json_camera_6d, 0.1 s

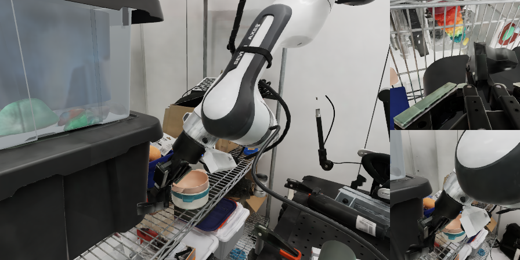R -92 151 585, -58 79 20, -43 -9 -90, 15. Camera 453, 0 -95 -30
{"arm": {"position": [-0.092, 0.151, 0.585], "rotation": [0.694, 0.601, -0.397, -0.433, -0.093, -0.897], "gripper": 0.015}}

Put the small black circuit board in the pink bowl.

{"arm": {"position": [-0.049, 0.106, 0.640], "rotation": [0.727, 0.613, -0.309, -0.416, 0.036, -0.908], "gripper": 0.000}}
